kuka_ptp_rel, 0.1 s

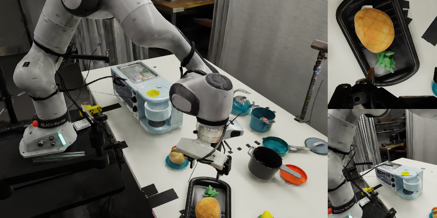R joints -20 32 -31 -108 24 133 -97, 414 -471 160, 0 2 -100, -55 84 2, 88. Camera 54 -949 805, 34 76 -56, 91 -41 0

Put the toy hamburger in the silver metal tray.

PTP_REL {A1 2.11, A2 -1.01, A3 -0.84, A4 -1.97, A5 0.13, A6 0.85, A7 6.12}
GRIP(88.0)
